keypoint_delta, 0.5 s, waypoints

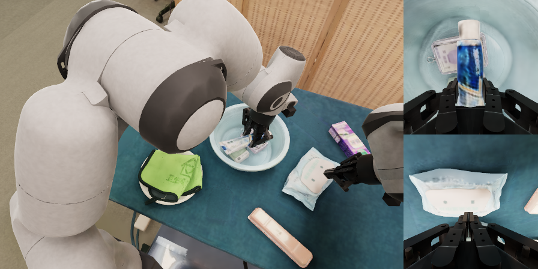R 363 699 330, -38 87 32, -64 0 -77, 1. L 156 750 480, -18 98 -11, 44 -2 -90, 32. Camera 823, 0 83 55, 100 0 0

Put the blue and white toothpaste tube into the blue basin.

R500500500498500496503500503 L502507509484502533512499476
